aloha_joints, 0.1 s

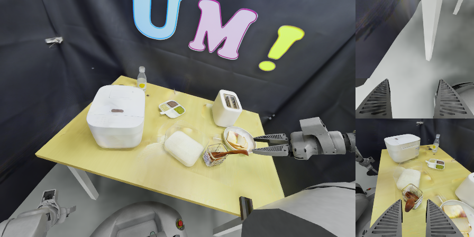R joints -151 -50 76 -101 51 8 64, 256 -496 229, 52 51 -68, 71 -71 1, 59. L joints 72 4 -4 -98 4 55 2, 340 343 -227, 35 18 -92, 4 -98 -18, 119. Base. Head -21 46. Camera 53 3 656, 64 -34 -69, -30 -94 18
[1.252, 0.065, -0.074, -1.704, 0.068, 0.962, 0.028, 0.99, -2.638, -0.868, 1.333, -1.757, 0.895, 0.144, 1.120, 0.49, 0.000, 0.000, 0.000, -0.360, 0.808]

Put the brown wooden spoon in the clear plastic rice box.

[1.252, 0.065, -0.074, -1.704, 0.068, 0.962, 0.028, 0.99, -2.678, -0.886, 1.344, -1.756, 0.868, 0.185, 1.147, 0.50, 0.000, 0.000, 0.000, -0.360, 0.808]
